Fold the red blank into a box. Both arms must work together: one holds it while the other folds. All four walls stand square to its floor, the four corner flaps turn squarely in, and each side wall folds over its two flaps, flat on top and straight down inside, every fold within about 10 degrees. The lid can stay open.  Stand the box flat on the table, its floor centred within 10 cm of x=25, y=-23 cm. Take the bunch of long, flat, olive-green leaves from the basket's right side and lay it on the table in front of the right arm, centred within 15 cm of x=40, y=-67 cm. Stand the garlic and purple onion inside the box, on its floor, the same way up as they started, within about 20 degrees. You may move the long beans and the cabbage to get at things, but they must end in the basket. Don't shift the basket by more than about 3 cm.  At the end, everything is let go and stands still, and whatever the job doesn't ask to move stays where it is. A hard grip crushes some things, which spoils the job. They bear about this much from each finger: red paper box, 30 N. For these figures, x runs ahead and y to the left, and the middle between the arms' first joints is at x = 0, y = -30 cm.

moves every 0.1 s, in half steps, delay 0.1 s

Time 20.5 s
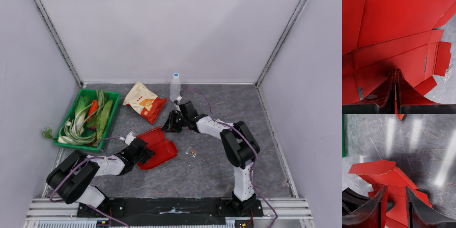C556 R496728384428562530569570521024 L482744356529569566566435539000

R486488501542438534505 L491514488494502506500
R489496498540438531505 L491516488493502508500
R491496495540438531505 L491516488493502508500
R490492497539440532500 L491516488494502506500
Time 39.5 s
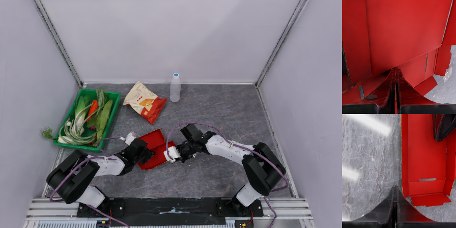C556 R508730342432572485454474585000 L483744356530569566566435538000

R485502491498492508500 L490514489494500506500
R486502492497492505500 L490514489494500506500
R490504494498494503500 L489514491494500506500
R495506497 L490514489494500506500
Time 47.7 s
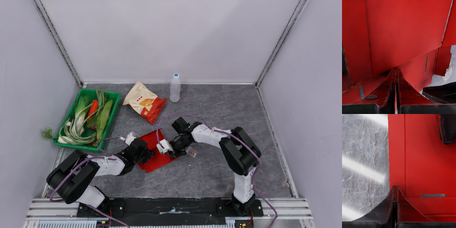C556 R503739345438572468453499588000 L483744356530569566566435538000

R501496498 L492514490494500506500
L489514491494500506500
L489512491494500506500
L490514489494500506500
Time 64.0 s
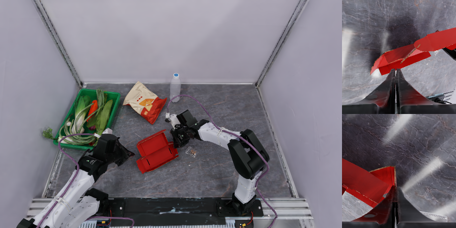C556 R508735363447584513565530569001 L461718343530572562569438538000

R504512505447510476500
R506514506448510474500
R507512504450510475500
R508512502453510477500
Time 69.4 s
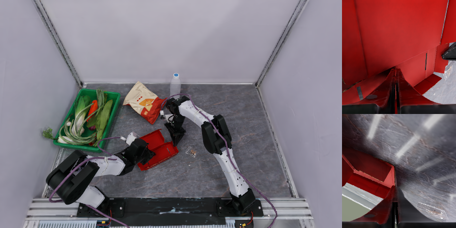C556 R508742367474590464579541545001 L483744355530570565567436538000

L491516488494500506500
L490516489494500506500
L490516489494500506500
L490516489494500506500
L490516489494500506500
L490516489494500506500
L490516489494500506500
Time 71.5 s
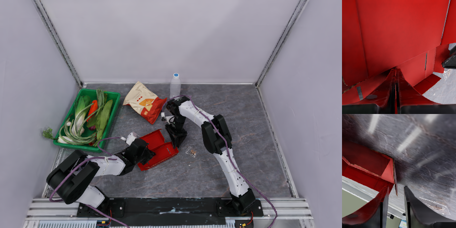C556 R510740365475589461579542544021 L483744355530570565567436538000

R502474540525482513505 L490516489494500506500
R504486516527474509505 L490516489494500506500
R501490503532466509508 L490516489494500506500
R493486500539462513505 L490516489494500506500
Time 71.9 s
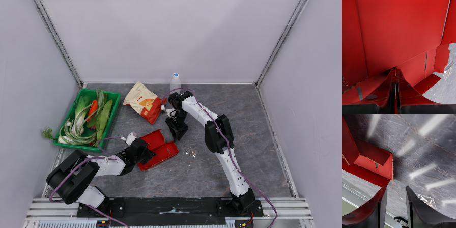C556 R511735371471591469574542552025 L483744355530570565567436538000

R484488504541458517507 L490516489494500506500
R480494507543458518505 L490516489494500506500
R481498509543458518508 L490516489494500506500
R482502510544458517505 L490516489494500506500
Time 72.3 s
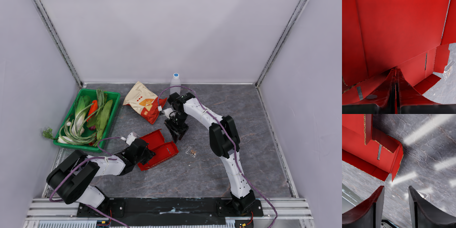C556 R511731369470593477562537569033 L483744355530570565567436538000

R481498512544458517507 L490516489494500506500
R478496513545458518505 L490516489494500506500
R478496513544458519508 L490516489494500506500
R477496512544458519505 L490516489494500506500
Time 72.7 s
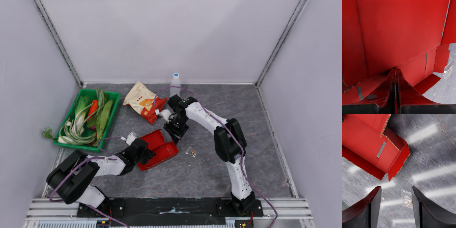C556 R510730367466593486546529584041 L483744355530570565567436538000

R483498501541456517508 L490516489494500506500
R486502492535454516505 L490516489494500506500
R488504493526462511500 L490516489494500506500
R484506500522458510507 L490516489494500506500
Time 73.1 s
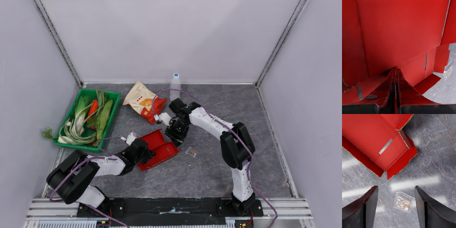C556 R511728364462592493528519594049 L483744355530570565567436538000

R478508506519454511507 L490516489494500506500
R477514500519446511511 L490516489494500506500
R474516494516442512507 L490516489494500506500
R474518489513440513511 L490516489494500506500
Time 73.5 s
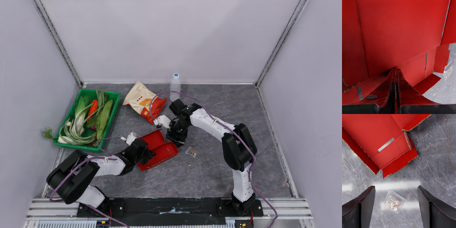C556 R510728364460592493510512599059 L483744355530570565567436538000

R476520486512438512507 L490516489494500506500
R478522482510438511511 L490516489494500506500
R480524479507438509507 L490516489494500506500
R481526477507438509511 L490516489494500506500
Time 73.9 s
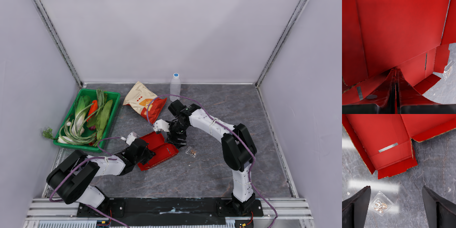C556 R509728364458590490484504599071 L483744355530570565567436538000

R481528477505438508507 L490516489494500506500
R481530482503448506510 L490516489494500506500
R480532483500458504506 L490516489494500506500
R479530488496470502505 L490516489494500506500
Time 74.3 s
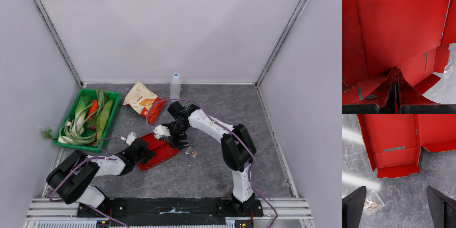C556 R508728362459590484461499592082 L483744355530570565567436538000

R480528491496480502500 L490516489494500506500
R479522492496486502500 L490516489494500506500
R480520491496490502500 L490516489494500506500
R482520492495492501500 L490516489494500506500
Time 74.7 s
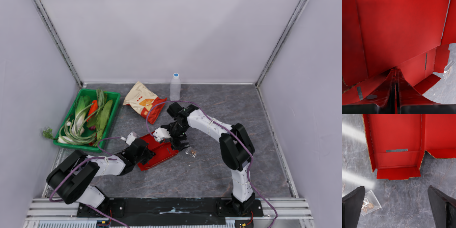C556 R508729361460590482455498589084 L483744355530570565567436538000

R482520492495492501500 L490516489494500506500
R485518494495494501500 L490516489494500506500
R489512496 L490516489494500506500
R494504499 L490516489494500506500
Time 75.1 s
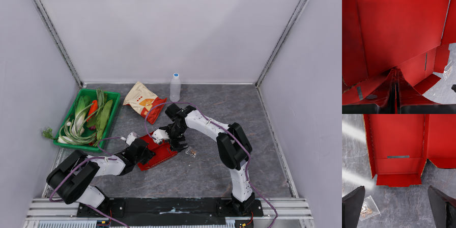C556 R506732360461589478452500588084 L483744355530570565567436538000

R496498502 L490516489494500506500
R498498503 L490516489494500506500
L490516489494500506500
L490516489494500506500
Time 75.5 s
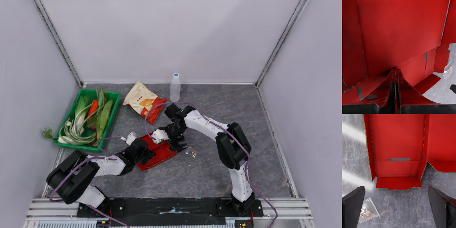C556 R506732360460589478451500587084 L483744355530570565567436538000

L490516489494500506500
L490516489494500506500
R502498497514500508500 L490516489494500506500
R500494493530500516500 L490516489494500506500
R502490489542500523500 L490516489494500506500
R494472494554500530500 L490516489494500506500
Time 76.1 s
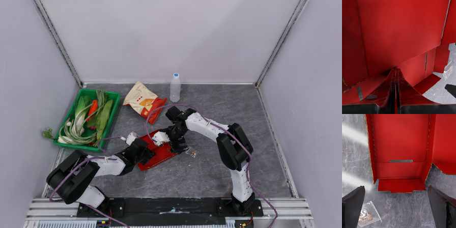C556 R507734358459589480451497587084 L483744355530570565567436538000

R485460514565502536500 L490516489494500506500
R485464521567504535500 L490516489494500506500
R486474527552506526500 L490516489494500506500
R486476531536506517500 L490516489494500506500
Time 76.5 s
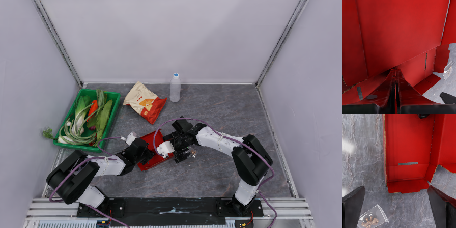C556 R508732353448585497450472582084 L483744355530570565567436538000

R476470544529508517500 L490516489494500506500
R475468546528508516500 L490516489494500506500
R490502529518508508500 L490516489494500506500
R507536511511508502500 L490516489494500506500
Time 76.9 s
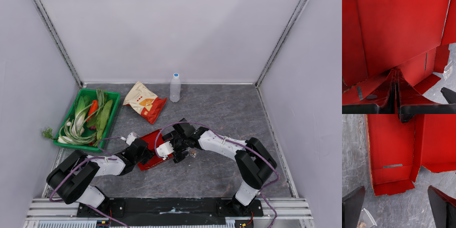C556 R504730356441581506453459578084 L483744355530570565567436538000

R516550500504508498500 L490516489494500506500
R517546499501506494500 L490516489494500506500
R510524506504506498500 L490516489494500506500
R501508517507506500500 L490516489494500506500
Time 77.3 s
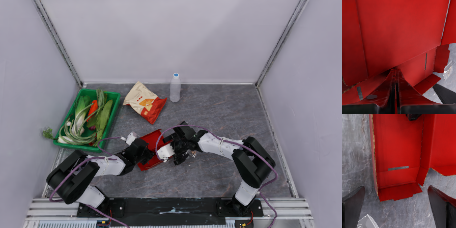C556 R506735355442581506452460579084 L483744355530570565567436538000

R498504522507506500500 L490516489494500506500
R495504527507506500500 L490516489494500506500
R492502533507506500500 L490516489494500506500
R491492534510506503500 L490516489494500506500
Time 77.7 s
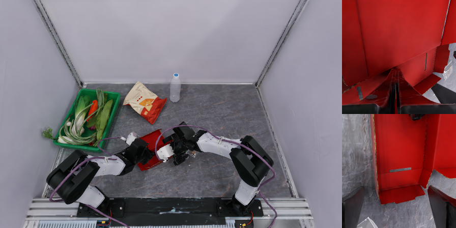C556 R505737355443582505452462579084 L483744355530570565567436538000

R493488531510508503500 L490516489494500506500
R513500505500506496500 L490516489494500506500
R523510488492504490500 L490516489494500506500
R529514482488504488500 L490516489494500506500
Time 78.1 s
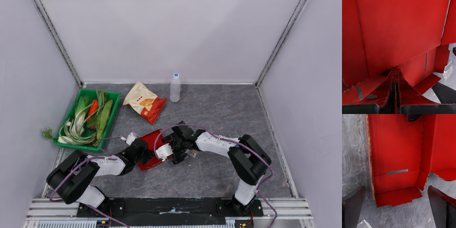C556 R505737356443582505452462579084 L483744355530570565567436538000

R523512488476504481500 L490516489494500506500
R515510497467504478500 L490516489494500506500
R508508507457504475500 L490516489494500506500
R513510501452504472500 L490516489494500506500
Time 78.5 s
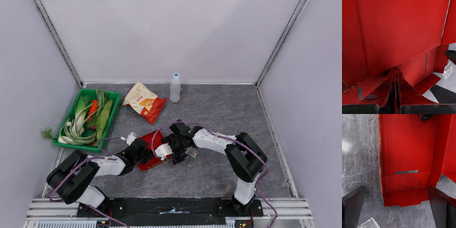C556 R505738355450586496449474582084 L483744355530570565567436538000

R520512498459506476500 L490516489494500506500
R519512495469504482500 L490516489494500506500
R515508495479504488500 L490516489494500506500
R511504502486504492500 L490516489494500506500
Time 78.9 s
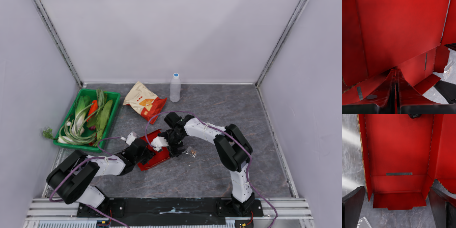C556 R504740358458589482449493586084 L483744355530570565567436538000

R505502508491504495500 L490516489494500506500
R503502511493504496500 L490516489494500506500
R501502514495504497500 L490516489494500506500
R501502514495504497500 L490516489494500506500
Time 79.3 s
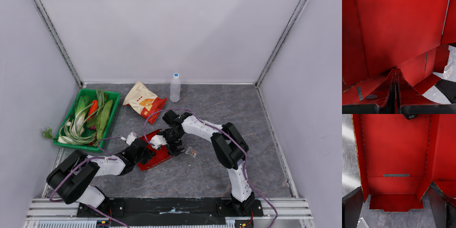C556 R503740359459589479449497586084 L483744355530570565567436538000

R506502510495504497500 L490516489494500506500
R508500507 L490516489494500506500
R511500502 L490516489494500506500
R511500502 L490516489494500506500
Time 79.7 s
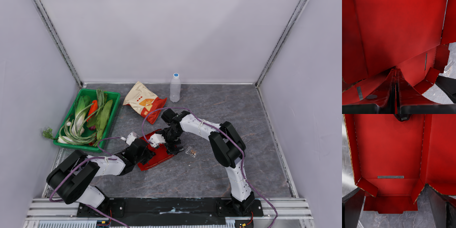C556 R502741361460589478449498586084 L483744355530570565567436538000

R510502503 L490516489494500506500
R510500503 L490516489494500506500
R508500502 L490516489494500506500
R506500501 L490516489494500506500
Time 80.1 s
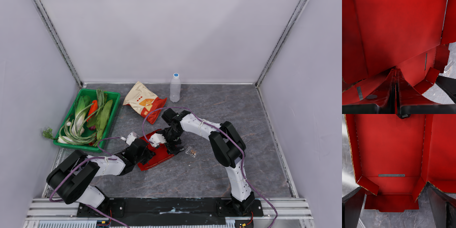C556 R502741361460589478450499586084 L483744355530570565567436538000

L490516489494500506500
L490516489494500506500
L490516489494500506500
L490516489494500506500
L490516489494500506500
R499500497500500500487 L490516489494500506500
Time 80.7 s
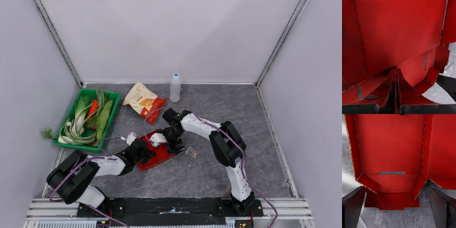C556 R503741361460589478450500587084 L483744355530570565567436538000

R499500495500500500487 L490516489494500506500
R500498493500500500478 L490516489494500506500
R501498491500502500487 L490516489494500506500
R497498489500502500481 L490516489494500506500
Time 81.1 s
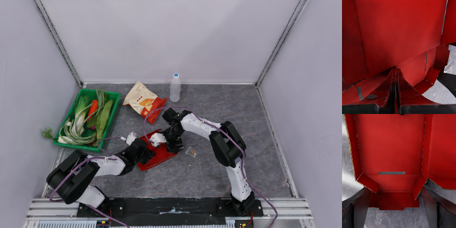C556 R503741361460589478450500587065 L483744355530570565567436538000

R495498488500502500489 L490516489494500506500
R495498485500502500483 L490516489494500506500
R491498483500500500490 L490516489494500506500
R490498482500498500487 L490516489494500506500
